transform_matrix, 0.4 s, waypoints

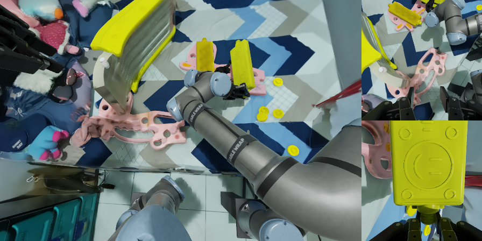R 555 -201 143, 4 -87 -49, 2 -49 87, 25. L 406 352 564, 16 -26 -95, -83 -55 1, 48. Camera 208 76 810, 30 4 -95, 5 -100 -3
right matrix: 0.999 0.019 0.041 0.555 0.045 -0.494 -0.868 -0.201 0.004 0.869 -0.495 0.143; gripper: 0.025
left matrix: 0.531 -0.833 0.158 0.406 -0.792 -0.554 -0.257 0.352 0.301 0.011 -0.954 0.564; gripper: 0.048

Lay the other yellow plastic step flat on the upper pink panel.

right matrix: 0.999 0.027 0.036 0.555 0.045 -0.625 -0.779 -0.208 0.002 0.780 -0.626 0.100; gripper: 0.000
left matrix: 0.530 -0.833 0.158 0.406 -0.792 -0.553 -0.257 0.352 0.301 0.011 -0.953 0.564
